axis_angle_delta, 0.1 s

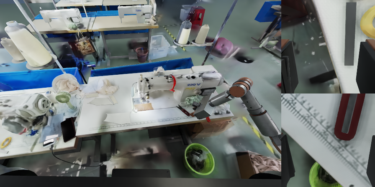R 524 -333 82, 18 25 -95, 80 -60 -1, 44. L 274 817 84, 3 20 -98, 99 -16 0, 34. Base. Head 0 50. Camera 156 4 716, 63 1 -78, 1 -100 0

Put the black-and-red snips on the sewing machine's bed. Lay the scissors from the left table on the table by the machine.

right position: 0.4 0.2 -0.2; rotation: 0.50 -0.48 -0.73 1.6; gripper: 4.2
left position: 0.4 -0.1 -0.4; rotation: 0.91 -0.41 0.05 1.0; gripper: 3.1
